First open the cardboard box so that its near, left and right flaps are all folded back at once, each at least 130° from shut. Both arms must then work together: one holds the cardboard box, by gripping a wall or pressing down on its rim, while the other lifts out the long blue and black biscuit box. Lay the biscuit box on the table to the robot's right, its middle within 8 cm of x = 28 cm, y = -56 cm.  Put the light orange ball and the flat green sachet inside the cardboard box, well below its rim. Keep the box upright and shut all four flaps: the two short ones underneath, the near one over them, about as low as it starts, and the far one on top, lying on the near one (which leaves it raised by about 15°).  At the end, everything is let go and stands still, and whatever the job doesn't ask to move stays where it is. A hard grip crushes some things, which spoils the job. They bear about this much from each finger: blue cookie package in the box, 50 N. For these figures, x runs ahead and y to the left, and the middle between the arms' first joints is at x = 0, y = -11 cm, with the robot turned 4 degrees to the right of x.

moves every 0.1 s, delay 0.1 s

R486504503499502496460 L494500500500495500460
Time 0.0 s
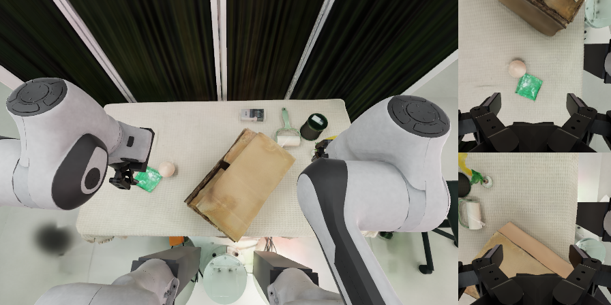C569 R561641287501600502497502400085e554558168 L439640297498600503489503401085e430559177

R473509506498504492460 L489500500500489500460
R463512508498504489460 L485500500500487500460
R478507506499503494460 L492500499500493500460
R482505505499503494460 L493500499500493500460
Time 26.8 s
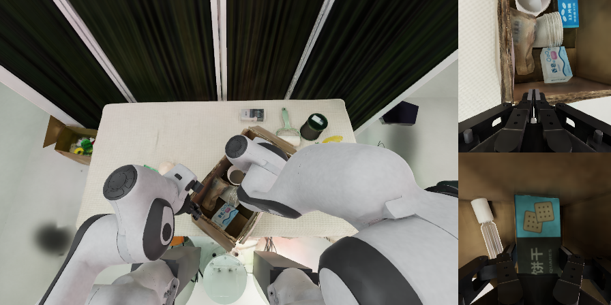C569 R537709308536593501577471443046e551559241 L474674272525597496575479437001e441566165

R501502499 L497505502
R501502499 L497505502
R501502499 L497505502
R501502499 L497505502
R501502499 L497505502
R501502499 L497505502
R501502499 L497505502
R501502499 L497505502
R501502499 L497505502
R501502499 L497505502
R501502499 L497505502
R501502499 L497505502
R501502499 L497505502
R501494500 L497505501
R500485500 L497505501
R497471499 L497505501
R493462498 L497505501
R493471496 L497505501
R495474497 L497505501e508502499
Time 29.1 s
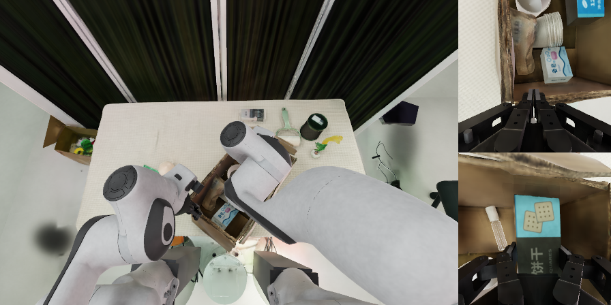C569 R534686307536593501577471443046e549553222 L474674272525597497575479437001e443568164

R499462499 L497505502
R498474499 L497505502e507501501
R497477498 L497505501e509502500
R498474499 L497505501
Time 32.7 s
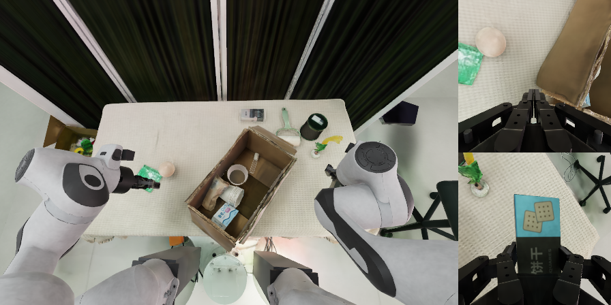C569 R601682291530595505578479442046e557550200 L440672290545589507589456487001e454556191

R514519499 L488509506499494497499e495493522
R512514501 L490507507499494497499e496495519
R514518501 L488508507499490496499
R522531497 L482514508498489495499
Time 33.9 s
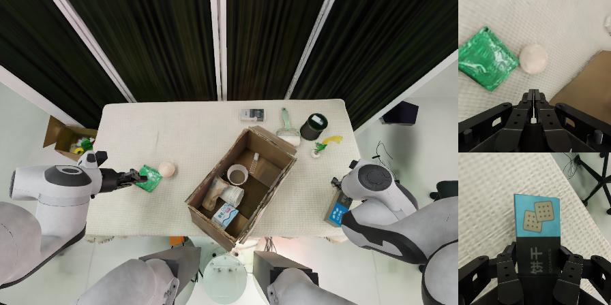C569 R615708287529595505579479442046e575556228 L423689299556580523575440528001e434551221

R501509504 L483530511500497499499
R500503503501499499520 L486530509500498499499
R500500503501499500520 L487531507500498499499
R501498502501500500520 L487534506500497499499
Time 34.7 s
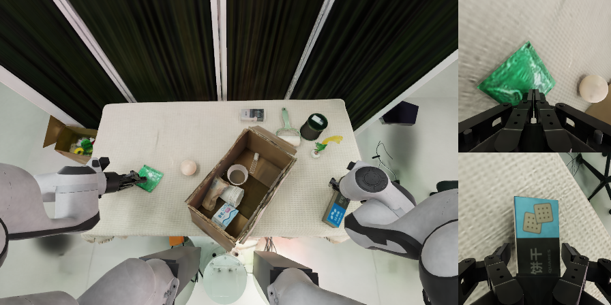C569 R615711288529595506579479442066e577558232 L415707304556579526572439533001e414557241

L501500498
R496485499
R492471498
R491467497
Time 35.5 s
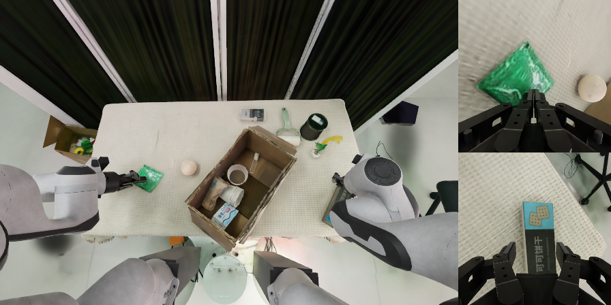C569 R609693289528596505578481440043e565551216 L415707304556579525572439533001e414557241

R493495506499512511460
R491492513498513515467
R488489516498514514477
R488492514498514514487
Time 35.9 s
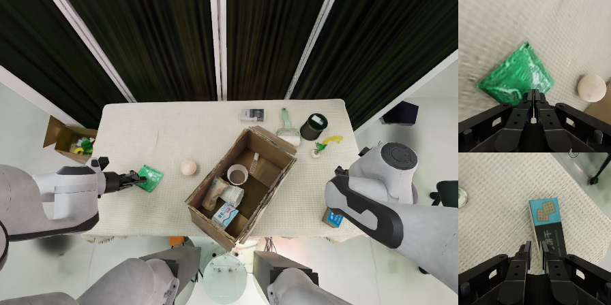C569 R605690293511599499566493425004e563551214 L415707304556579525572439533001e414557241

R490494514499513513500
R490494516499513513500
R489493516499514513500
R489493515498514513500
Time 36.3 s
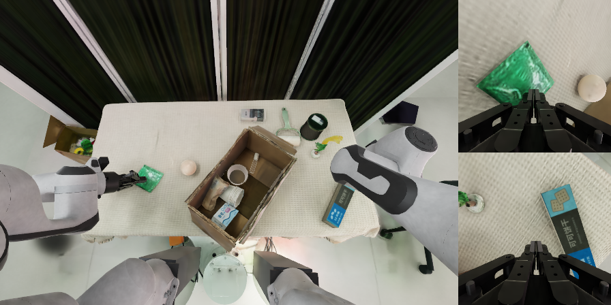C569 R601687298492600498550502413001e564552217 L415707304556579525572439533001e414557240

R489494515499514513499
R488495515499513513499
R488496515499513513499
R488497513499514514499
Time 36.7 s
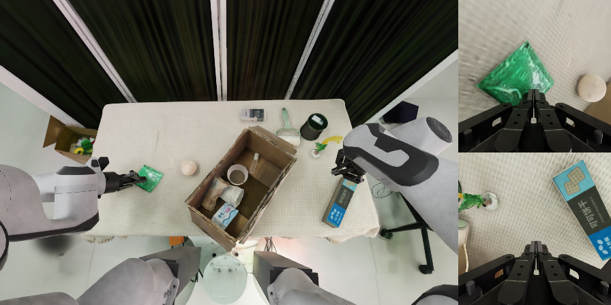C569 R596685304473596499530508405001e566553222 L415707304556579525572439533001e414557240

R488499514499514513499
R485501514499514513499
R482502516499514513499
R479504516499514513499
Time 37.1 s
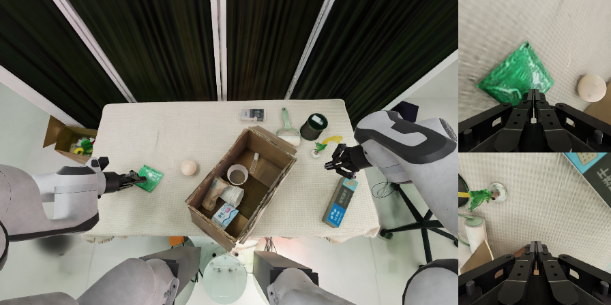C569 R589685309455589506507510401001e568554226 L415707304556579525572439533001e414557240

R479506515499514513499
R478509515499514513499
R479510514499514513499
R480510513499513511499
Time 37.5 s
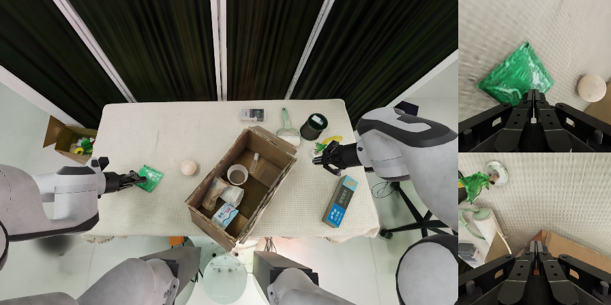C569 R580688315441579515484506401001e569556232 L415707304556579525572439533001e414557240

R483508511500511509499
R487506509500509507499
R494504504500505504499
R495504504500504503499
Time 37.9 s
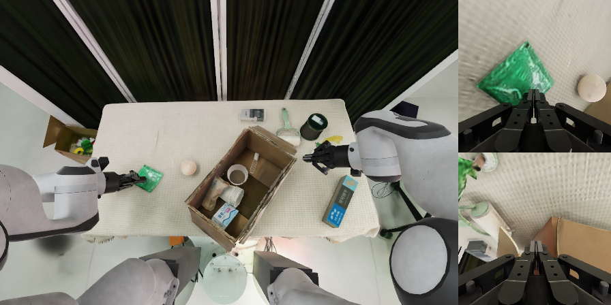C569 R574690318435573522472503404001e570558235 L415707304556579525572439533001e414557240

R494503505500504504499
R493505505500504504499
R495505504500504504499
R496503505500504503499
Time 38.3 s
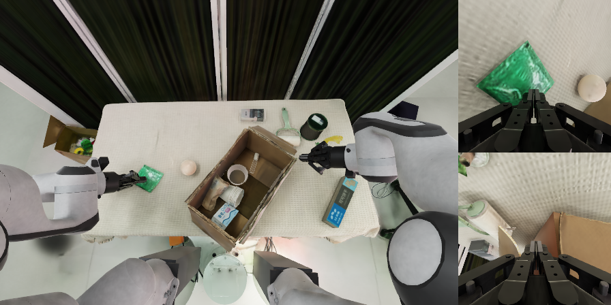C569 R571692319432569525466501406001e570558237 L415707304556579525572439533001e414557240

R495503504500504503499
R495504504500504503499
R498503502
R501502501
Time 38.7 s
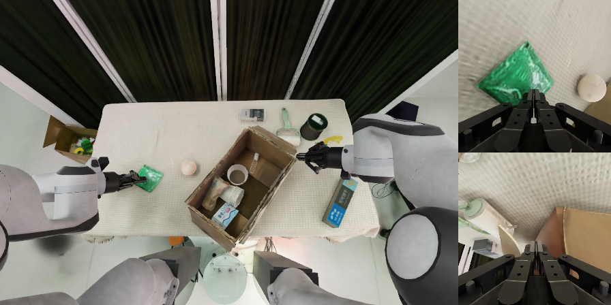C569 R569693320431567528461499408001e571559238 L415707304556579525572439533001e414557241

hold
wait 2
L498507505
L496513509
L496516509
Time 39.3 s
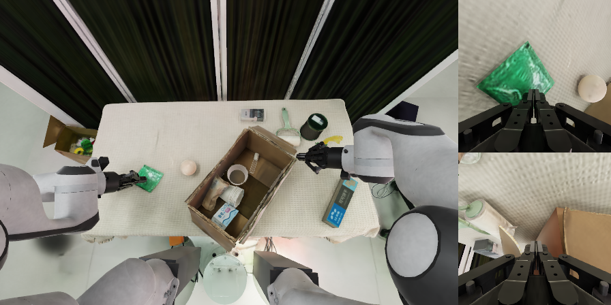C569 R569692321431567529461499408001e571559238 L415709305556579525572439533001e413558242

L499515505
L500507501
L500504500
L486504495500500499499
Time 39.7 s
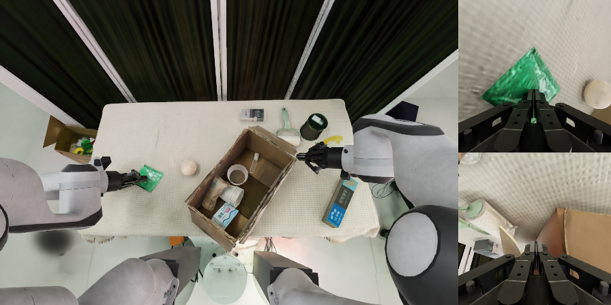C569 R569693321431567529461500408001e571559239 L414712306556579525571438533001e409560245

L472504490501500497499
L472504490501500497499
L473504490502500497499
L475504491501501498499
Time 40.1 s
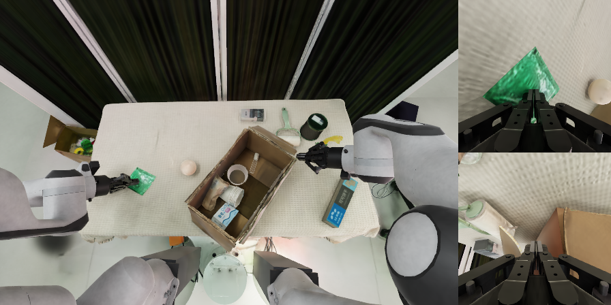C569 R569693321431567529461500408001e571559239 L405712303560576527569435531001e404561244

L476504491
L472504489501500497499
L473504490501500496499
L476504492501500497499
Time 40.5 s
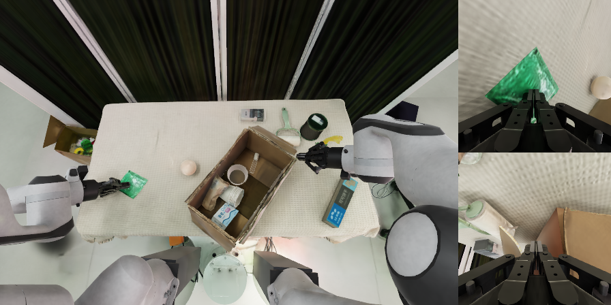C569 R569693321431567529461500408001e571559239 L394712299563572528566431531001e399563243

L473504490502500497499
L473505490501501498499
L476504492
L472505491501500498499
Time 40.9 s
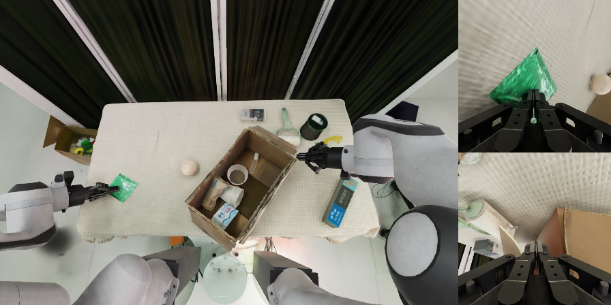C569 R569693321431567529461500408001e571559239 L383712295566569530562427529001e393566242

L473505490502500497499
L475505492502500497499
L472505490501501497499
L472505490501501497499
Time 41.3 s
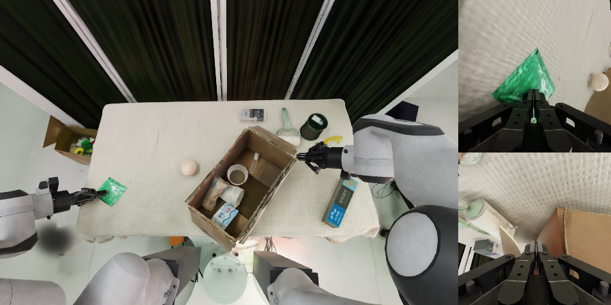C569 R569693321431567529461500408001e571559239 L374712291569565532559424527001e386570241

L475505493
L473506490501500498499
L473506490501501498499
L475505493
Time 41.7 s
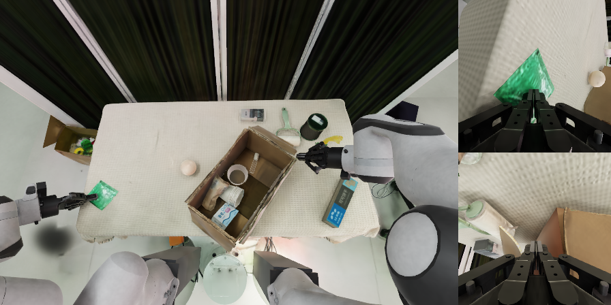C569 R569693321431567529461500408001e571559239 L364712288572561532556421525001e380575240

L472506490501500497499
L472506490501500497499
L475506492
L486506496
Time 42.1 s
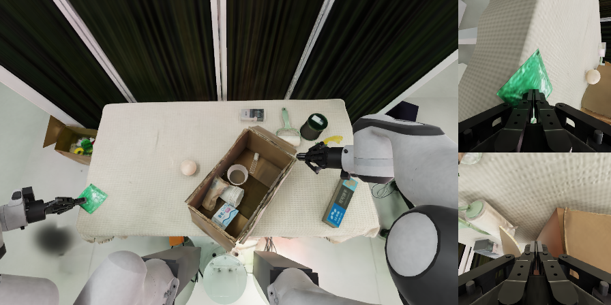C569 R569693321431567529461500408001e571559239 L352712283575557534551418524001e375579239

L500506501
L498493501501501499499
L493480498502500496499
L479479491505500491514
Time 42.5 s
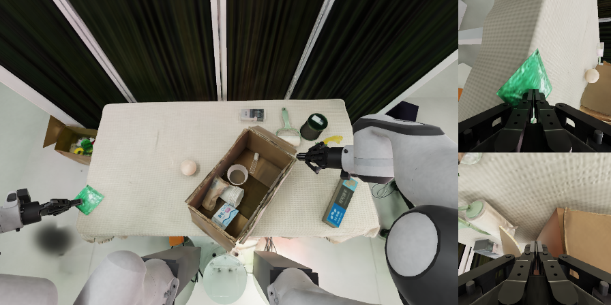C569 R569693321431567529461500408001e571559239 L352709283577554534549416523001e372583238

L471488487505500489509
L474501488505500490507e474534497
L481507494503500493535e481529501
L485503499502501496538
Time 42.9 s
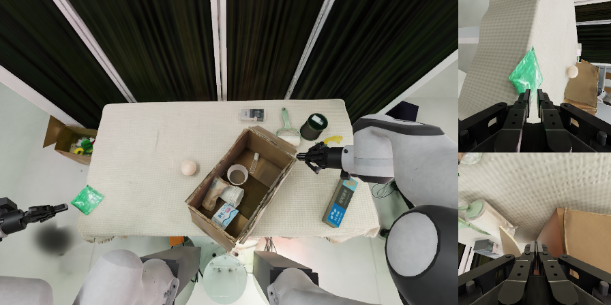C569 R569693321431567529461500408001e571559239 L342707277583541538537409518013e365590234

L486503499502501497535
L488505496502500497525
L491505496501500497516
L492503499501500498506
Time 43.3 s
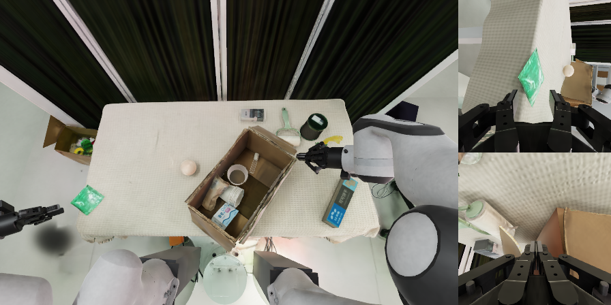C569 R569693321431567529461500408001e571559239 L337708275585537538534407516048e361596234

L493502501
L493503500501500499500
L493503499501500498500
L494503499
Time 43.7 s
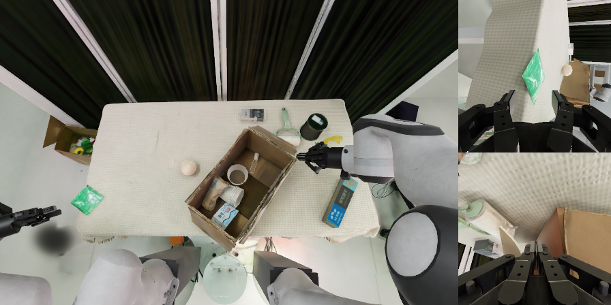C569 R569693321431567529461500408001e571559239 L334708275585535538532406515048e360599233

L497503501
L499501503
L500501503
L500501502
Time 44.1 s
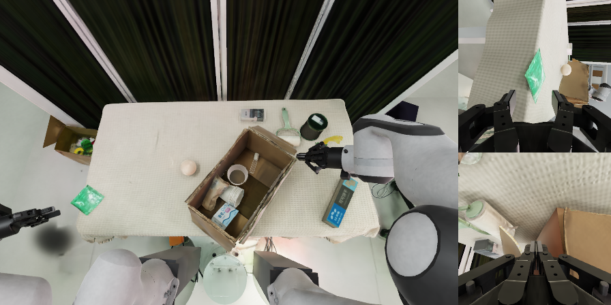C569 R569693321431567529461500408001e571559239 L334708274586535538531406515048e359601233

L500501502
L500501502
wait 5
L509508505
L518517509
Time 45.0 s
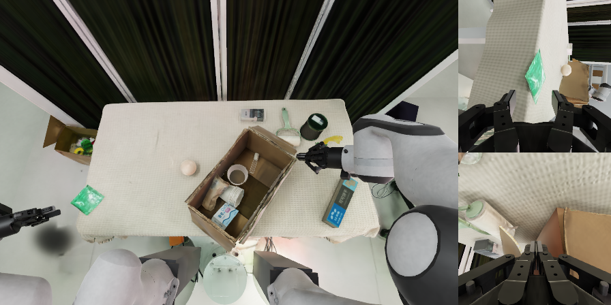C569 R569693321431567529461500408001e571559239 L334709275586535538531406515048e359601234

L523517512
L520511510
L515502507
L516500506
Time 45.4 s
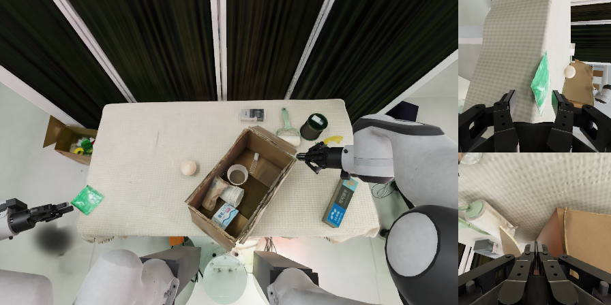C569 R569693321431567529461500408001e571559239 L342715279586534538531406515048e360601236

L518502507
L518502508
L511501504501500500460
L503499500501500500460
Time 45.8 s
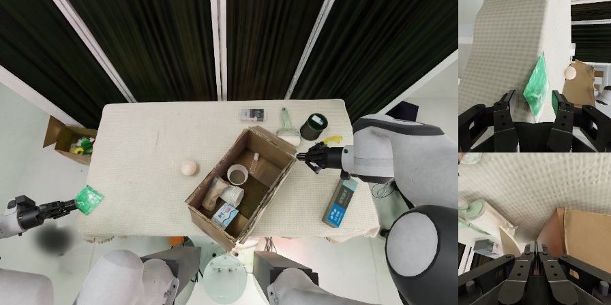C569 R569693321431567529461500408001e571559239 L349715282586534538531406514045e362598237

L499499498500500500460
L499499499500500500465
L501500500500500500475
L501500499500500500485
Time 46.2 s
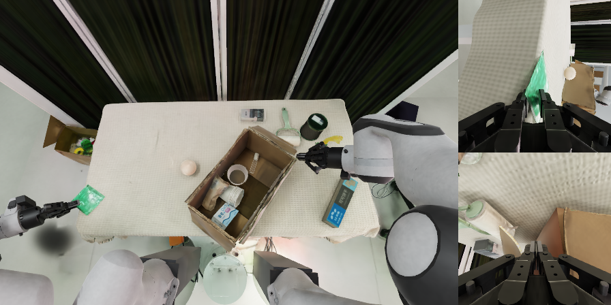C569 R569693321431567529461500408001e571559239 L349715282586534539531406514009e362598237

L500501499500500501491
L500501499500500501491
L500501499500500501491
hold
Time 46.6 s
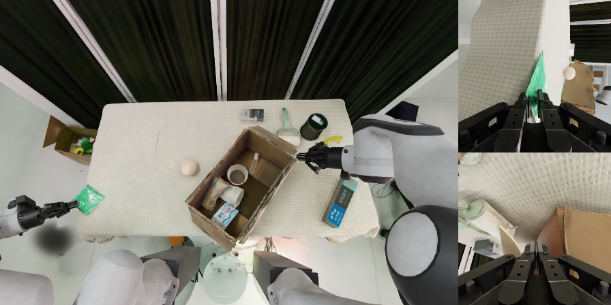C569 R569693321431567529461500408001e571559239 L349715282586534539531406514009e362597237

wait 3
L500489500
L500476500
L500465500
L501462500500500498492
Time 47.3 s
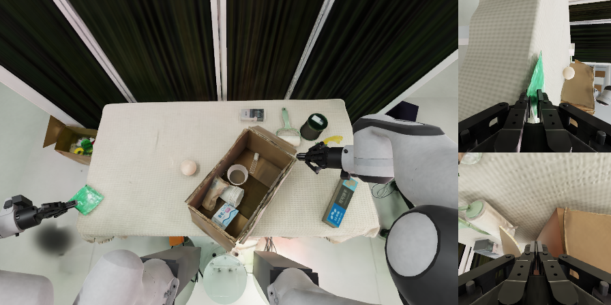C569 R569693321431567529461500408001e571559239 L348708282585536539533407514008e364593237

L502479500500500498492
L502493501500500498492
L502499501
L501497502
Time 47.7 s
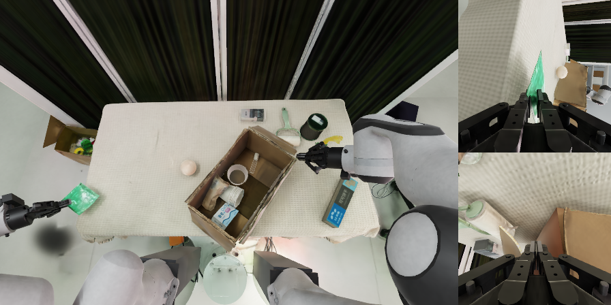C569 R569693321431567529461500408001e571559239 L349704282585535538532406515008e366589236

L499495502
L500495502
L500496501
L500498501
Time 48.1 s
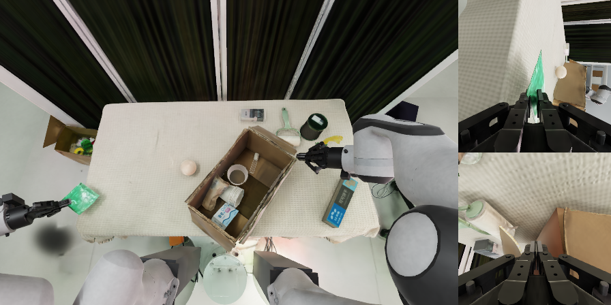C569 R569693321431567529461500408001e571559239 L349703282586535538531406514008e366589236

hold
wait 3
L519488508499499502492
L538477516497498504492
L551469522496498507492
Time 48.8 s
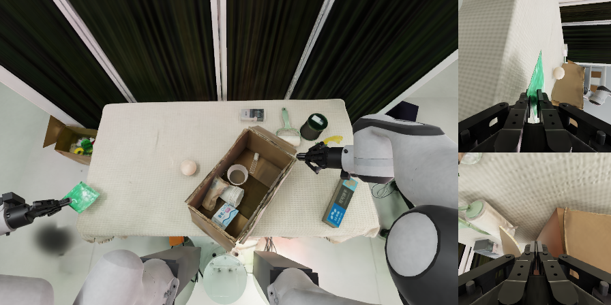C569 R569693321431567529461500408001e571559239 L355698285585536539532407516008e372583236

L549470521496498507492
L545474518497497506492
L545476517497497506492
L546474519496497506492
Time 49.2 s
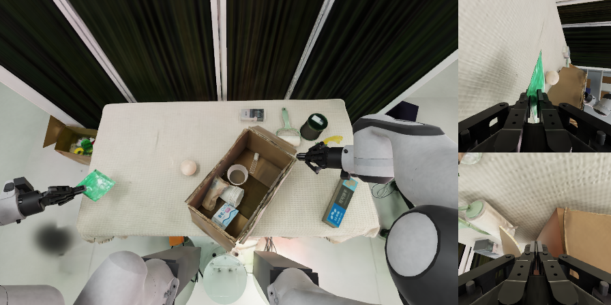C569 R569693321431567529461500408001e571559239 L374686293580545540540411521008e392565234

L546472520496497506492
L546473519497497506492
L546474518497497506492
L539479515497498505492
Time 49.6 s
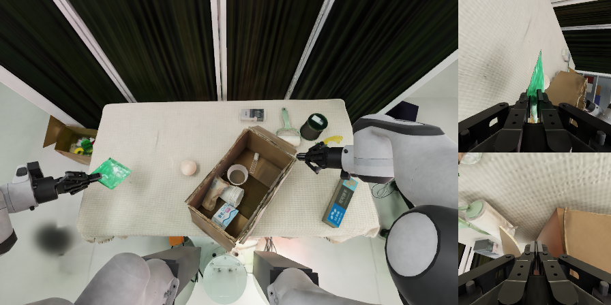C569 R569693321431567529461500408001e571559239 L394674301575553540546415527008e412554228

L532483512498498505492
L528486510498498504492
L519491506499498502492
L522491506499499503492
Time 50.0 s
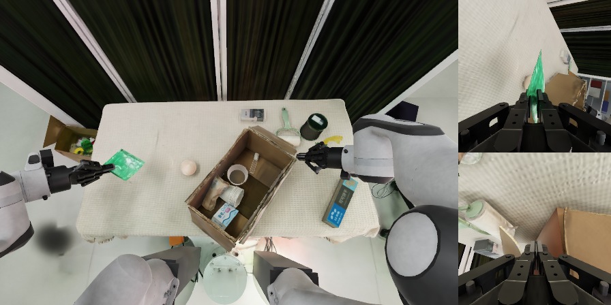C569 R569693321431567529461500408001e571559239 L406667306571559539550419531008e427551220

L524491506498498503492
L535487508497498504492
L524489506499499503492
L521493503499499503493
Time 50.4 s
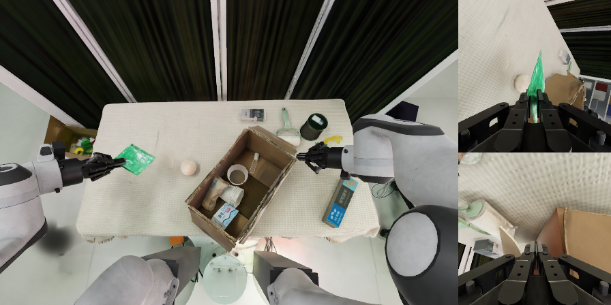C569 R569693321431567529461500408001e571559239 L417662308567563539553422533008e438551213

L524494503499498502493
L536489505498498504493
L525491502499498503493
L522494501499499502493e512504480
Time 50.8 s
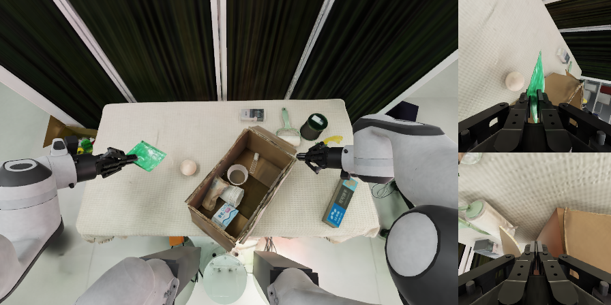C569 R569693321431567529461500408001e571559239 L427659310564566539555425536008e447552205

L526496501499499501493e509505480
L537493502499499503493
L525493501
L522496499499499502493
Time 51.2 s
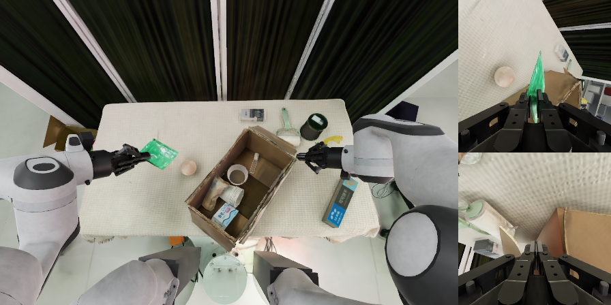C569 R569693321431567529461500408001e571559239 L439656310562568539557427538008e453555196

L526498499
L538495499499499502493
L526496498500498503493
L523498497
